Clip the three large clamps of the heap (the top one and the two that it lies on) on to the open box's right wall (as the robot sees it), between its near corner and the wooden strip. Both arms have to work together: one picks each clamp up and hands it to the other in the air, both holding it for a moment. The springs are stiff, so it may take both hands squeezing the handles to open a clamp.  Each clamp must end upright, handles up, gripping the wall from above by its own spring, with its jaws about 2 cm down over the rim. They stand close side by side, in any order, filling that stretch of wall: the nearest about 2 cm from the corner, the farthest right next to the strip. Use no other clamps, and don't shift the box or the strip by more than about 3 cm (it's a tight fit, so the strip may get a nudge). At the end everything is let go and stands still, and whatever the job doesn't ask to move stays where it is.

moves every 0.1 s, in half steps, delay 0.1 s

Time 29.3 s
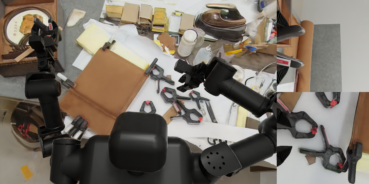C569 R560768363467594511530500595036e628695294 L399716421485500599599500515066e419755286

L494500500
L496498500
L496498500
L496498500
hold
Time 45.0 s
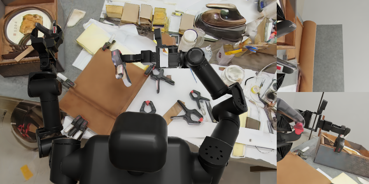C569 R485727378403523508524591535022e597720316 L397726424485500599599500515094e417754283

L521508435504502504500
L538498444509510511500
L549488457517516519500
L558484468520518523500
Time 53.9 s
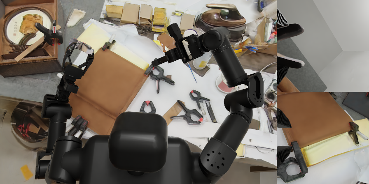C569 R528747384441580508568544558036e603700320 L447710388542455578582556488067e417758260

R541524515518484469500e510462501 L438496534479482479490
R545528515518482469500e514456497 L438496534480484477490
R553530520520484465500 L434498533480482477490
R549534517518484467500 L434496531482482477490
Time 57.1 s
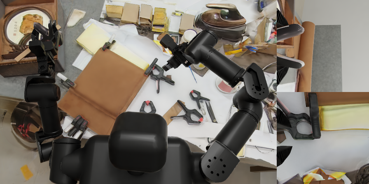C569 R544768393473594522564500577036e604690320 L399718417484499599599500516067e417756280

R475564514500504498500 L502542500
R475568516 L502548500
R477566514498504500500 L500544502
R481566513 L500538502
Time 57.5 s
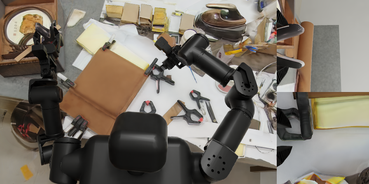C569 R539780396474594523565500576036e599696323 L399724417484497599599500516067e419757277

R485556511 L502524500
R487550507 L502516500
R494530506 L502508500
R498518500 L500506500e488496495
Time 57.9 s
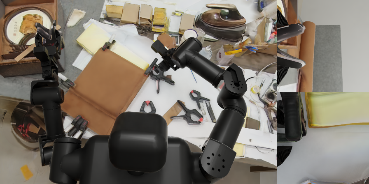C569 R536790399474594523566500575036e594701325 L399728417484497599599500516067e419757276

R500506500500500500464e498512498 L500506502500500500508e486496497
R500502500500500500464 L500508506
R498502498500500500473 L500510506500500500514
R500504496498500500479 L500504504
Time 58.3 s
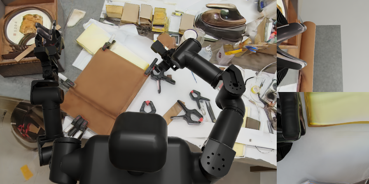C569 R536791399474594523566500575022e593702325 L399729418484497599599500516072e418757276

R498502496496500496479 L502502502500500500520
R498498498493498491479 L504500502500500500512
R500496496491498487490 L506504476500500500509
R504494496493500487490 L507504452500500500505
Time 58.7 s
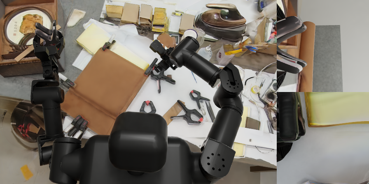C569 R536790399477595520566500575022e591702326 L399729418484496599599500516091e418757275

R525492484496500494490 L512506437500502502500
R544492473 L519504433502504504500
R554476472 L536494446509510513500
R542462473502500502490 L551486461517514519500
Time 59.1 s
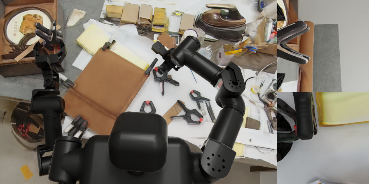C569 R541790395481597518566499575022e592700326 L402729408486495599599502514094e418758266

R523438488506500504490 L560486472520518523500
R512424497506500506490 L564490478520520523500e484492471
R502416500505500508490 L562494478518520523500
R506418500506502506490 L564494476518520525500
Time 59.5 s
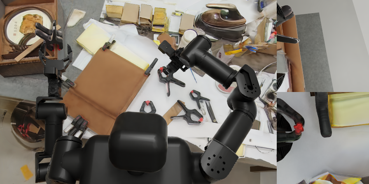C569 R547779390478596519566500575022e603695320 L414722401502476597598518503094e416757258

R496420498503502510490 L564494476518518523500
R484420497501502516490 L562494474518518523500
R468428494496504524490 L564496472520518523500
R456434493492506528490 L562498472520518523500
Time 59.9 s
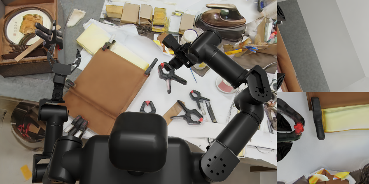C569 R545764388469593519567507574022e607691318 L428719395520463591593536494094e414756256

R446446492488508531490 L562500472518518523500
R440454494488510533490 L560496470520518523500
R436460492486510535490 L560498468520518523500
R438460492486510535490 L560500468518518523500
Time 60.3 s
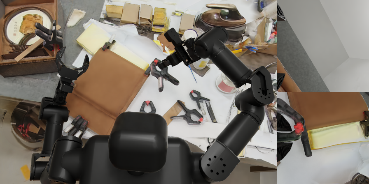C569 R534754385450586513567529569022e608691317 L441717389539455580584553489094e412755258

R440456496486510535490 L560502468518518523500
R440454496486508535490 L558502466520518523500
R440452496486508535490 L558504466520518523500
R440452494486510535490 L557506464520518523500e502500528
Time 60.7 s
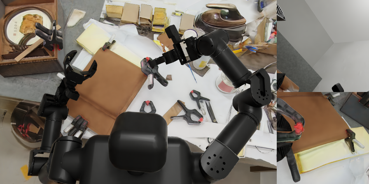C569 R521746383430571508560553560022e607694317 L454717381557452567572568488094e410754263

R442452496486510535490 L557508464520518523500e504500528
R444450496486508535490 L555508464521518521500
R446448498486508535490 L555510462521518521500
R446446498484508535490 L555512462520518523500
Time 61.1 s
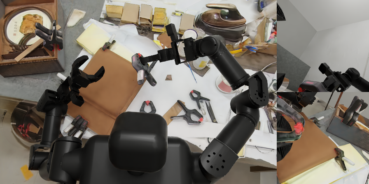C569 R509736382415552506548573549022e607699317 L466718373573454550558581490094e410754268

R446450498484508535490 L553514462520518523500
R446452498486508533490 L551514461522518524500
R466472498493506520490 L530508478513510513500
R466484494495502512490 L521504483509508509500
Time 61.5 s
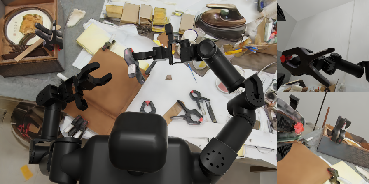C569 R499728381406532506532587538022e606704317 L476721365585460534543590497094e410753274

R460486493495502512490 L525510480509510513500
R457488491497502512490e484530501 L525510480511510513500
R470492494497502508490e488524499 L515506487507506509500
R478494496 L506502496
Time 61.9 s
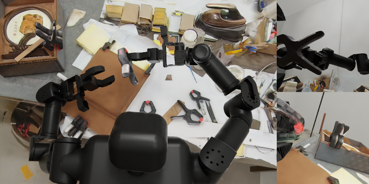C569 R492726380404526507527590535022e604708317 L481723361590465526536593501094e409752277

R480496497
R480498495
R482498497
R486498497
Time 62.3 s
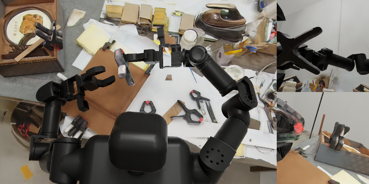C569 R488727379403525508526590534022e603710317 L481723360590465525535593501094e409752277

R486498497 Le488492497
R486500497500500502490 Le486492497
R486500497
R490500497
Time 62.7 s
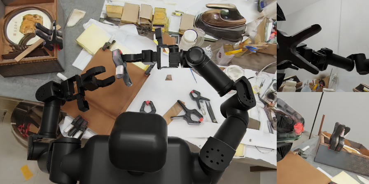C569 R486727378403524508525591534022e602711317 L481723360591466525535594501094e408751277

R494496500
R498496500
hold
R500496502
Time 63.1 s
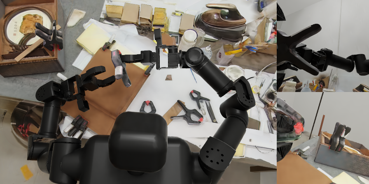C569 R485727378403524508525591534022e601711317 L481723360590465525535593501094e408751277

R500496502
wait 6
L522492502502500500500
L546486503506500500500
L562480502508502501500
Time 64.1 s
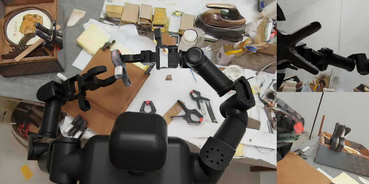C569 R485727378403524508525591534022e601711317 L484723361591466525535594502094e409752278

L566476503508502501500
L551478485506502500500
L536484466
L516494473
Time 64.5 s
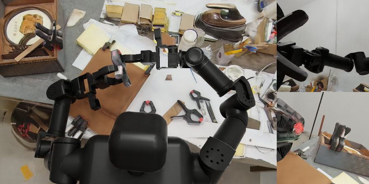C569 R485727378403524508525591534022e601711317 L495719359591465523534594506094e415755279

L505498486
L501500492502500500462
R502500504 L501500492502500500462
R502502502494502500490 L499500490500502500463
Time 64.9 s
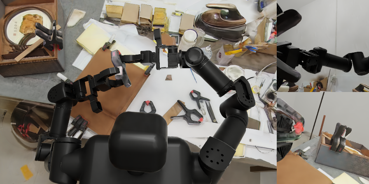C569 R484727377403524507525591534022e601711317 L496719357591465524534594506094e415756276

R502504502490504499490 L499500490500502498464
R504506500488506497490 L497502488502502500464
R504506498486506497490 L497502484502502500466
R502508496486506497490 L495502484502502500469
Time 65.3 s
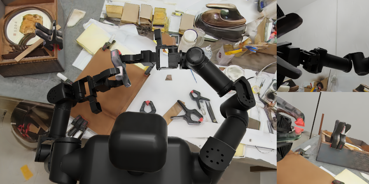C569 R485728377404526508527592528022e602711317 L495719357591465524535594506086e415756275

R502508496484506497490 L495504484500502500472
R502508496484506497490 L497502484502502500475
R502506496486506499490 L497502484502502500478
R502504498488504499490 L497500490502504500481
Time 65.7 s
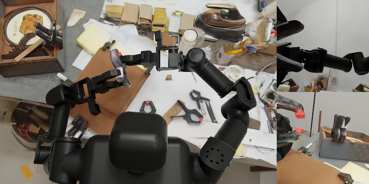C569 R486729377405530509531594517021e603711316 L494720355590465525534594506074e414756273

R500504498488504499490 L498500494500504500484
R500502500494502500490 L500500498500502500487
L502500496502502500489
R502500498500500500516 L502500496502502500490
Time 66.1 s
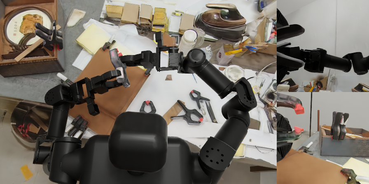C569 R486730377405531510532594511021e603712316 L493720355591465524534594506067e414755273

R504500498500500500516 L502498496500502500490
R526492496500500500513 L480504501498500498490
R549486491500498500506 L455508507
R563480490 L440500524491492489490
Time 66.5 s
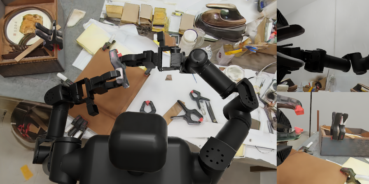C569 R490729377405531510532594510035e605711315 L491720354591465523535594505066e413755273

R565478490 L439486536483486483490
R567478489500500500540 L443482540479482479490
R567478491500500500540e530494474 L445480540477482478490
R563482488500498498540e524496476 L447478538477482478490
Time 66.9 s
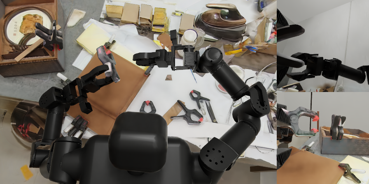C569 R503724375405530510531594511054e612707310 L479718362583457536547588498066e411754269

R559484492500498500531 L447478538479482479490
R534492494500500500519 L445480536479484479490
R510500497498500500511 L443482536479484479490
R498502494 L443484536479482479490
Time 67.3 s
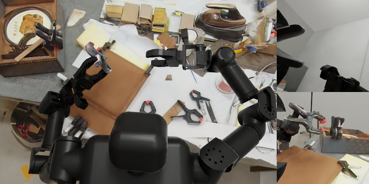C569 R512721375405530510531594511092e616706306 L468713370570452553561579492066e411755263

R498504494 L443484536479482479490
R498504494 L442486534480484477490
R498504494 L440486534480484477490
R498504496 L440490532479482479490
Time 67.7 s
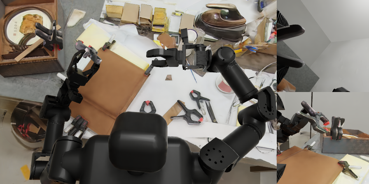C569 R512721375405530510531594510094e616706306 L458711377556451567572568489066e412755258

L440490530479482479490
L440492530480484477490
L438492530480484477490
L436494528479482479490
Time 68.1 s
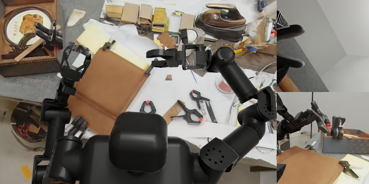C569 R512721374405531509531594510094e616706306 L444710385537456582585551489066e415756254

L436494526479482479490
L436496526480482477490
L436496526480482477490
L436496524480482477490
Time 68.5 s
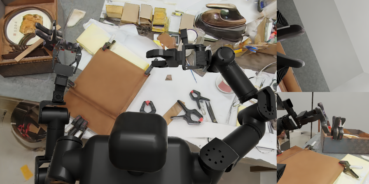C569 R512721374405531509531594510094e616706306 L431711391519467592594535493066e417757253

L436494522482482477490
L436496520482480477490
L436498520480480477490
L439498516480482477490e493500538
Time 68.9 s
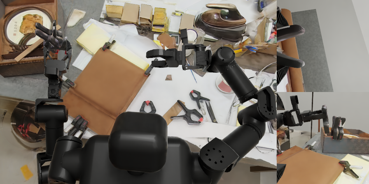C569 R512721374405531509531594510094e616706306 L417714396501481598598517502066e419758257

L439496516482482477490e491498543
L463492509491490489490
L471494512494494494490
L469506518493492489490
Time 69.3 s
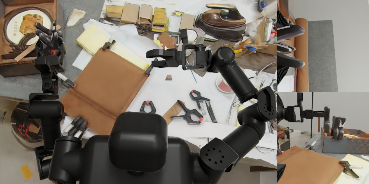C569 R512721374405531509531594510094e616706306 L408715399490493599599505511066e419758264

L464506522493490489490
L477502514494494494490
L485500515
L489502515
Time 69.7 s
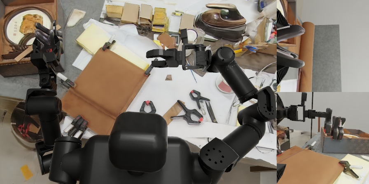C569 R512721374405531509531594510094e616706306 L403717402485499599599501515066e419758269

L491504515e486494505
L493502514500500498490e486492505
L493502512
L495502512
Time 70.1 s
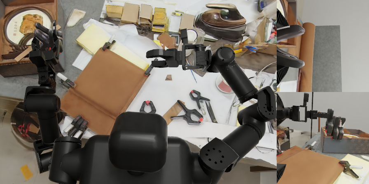C569 R512721374405531509531594510094e616706306 L401718405484500599599500516066e417757270

L495502512
L495502510
L496498506
L498496504
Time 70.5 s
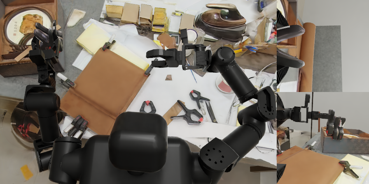C569 R512721374405531509531594510094e616706306 L400719407484500599599500516066e417757271

L500496502
hold
L500496502
hold
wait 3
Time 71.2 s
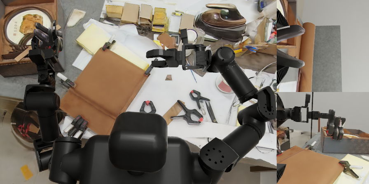C569 R512721374405531509531594510094e616706306 L400719407484500599599500516066e417757271

hold
L500510498502500498490
L500522496506500498490
L500542498
L500552502
L500544502
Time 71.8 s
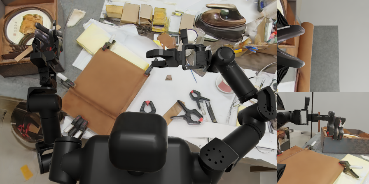C569 R512721374405531509531594510094e616706306 L400722407484496599599499516066e418758269

L500538502
L500524500
L500516500e489496491
L500508500e484494493
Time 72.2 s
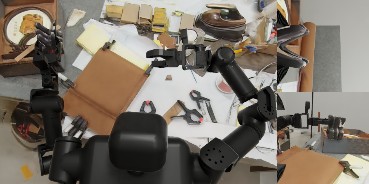C569 R512721374405531509531594510094e616706306 L400728408484497599599499516066e419759267

L500506500
L500508504498500500509
L500510506
L500510506500500500514
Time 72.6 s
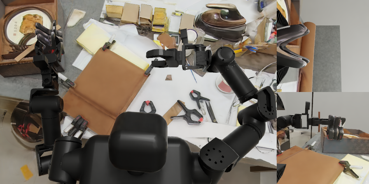C569 R512721374405531509531594510094e616706306 L400728408484496599599499515068e417758266

L500510504
L500508502498500500520
L500504500498500498513
L500502500498500498510
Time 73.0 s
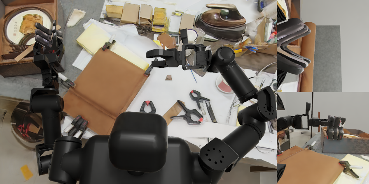C569 R512721374405531509531594510094e616706306 L400729409485497599599499515086e418758267

L500500500500500500505
hold
hold
hold
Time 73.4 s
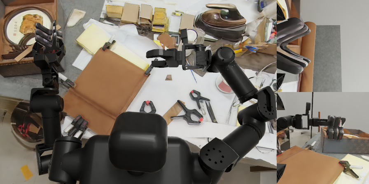C569 R512721374405531509531594510094e616706306 L400729409485497599599499515094e418758266

hold
L501504482
L504504466
L507502460
L506500464
L504500470e490496467
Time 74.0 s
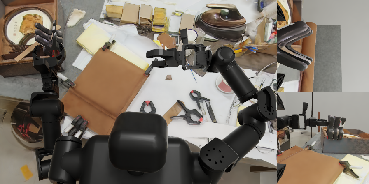C569 R512721374405531509531594510094e616706306 L401730403485497599599499515094e418758261

L502500478e488494473
L501500482
L503498484
L503496484
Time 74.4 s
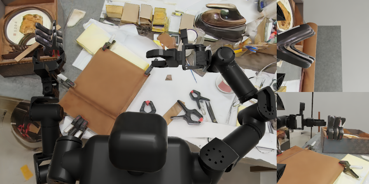C569 R512721374405531509531594510094e616706306 L401730399485497599599499515094e417758257

L503498486
L501498486
L501498486
L501496490
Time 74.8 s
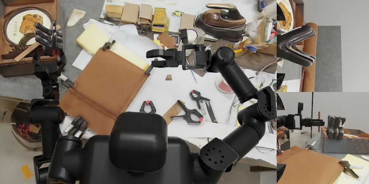C569 R512721374405531509531594510094e616706306 L402730396485497599599499515094e417758254

L500498496e488494493
Le488494495
hold
hold
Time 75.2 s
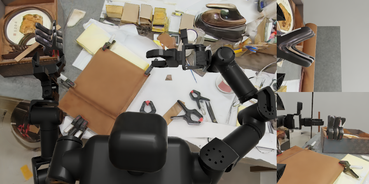C569 R512721374405531509531594510094e616706306 L402730395484497599599499515094e416757253

hold
hold
hold
hold
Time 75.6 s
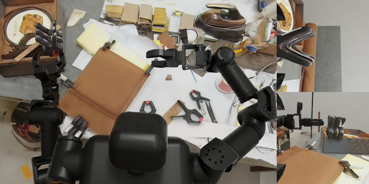C569 R512721374405531509531594510094e616706306 L402730395485497599599499515094e416757253

hold
hold
hold
hold
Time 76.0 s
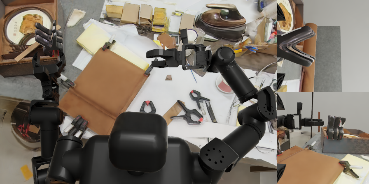C569 R512721374405531509531594510094e616706306 L402730395485497599599499515094e416757253

hold
hold
hold
hold
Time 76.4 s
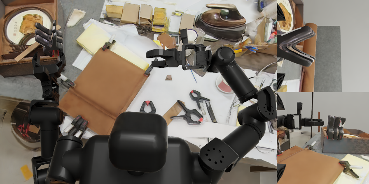C569 R512721374405531509531594510094e616706306 L402730395485497599599499515094e416757253

done
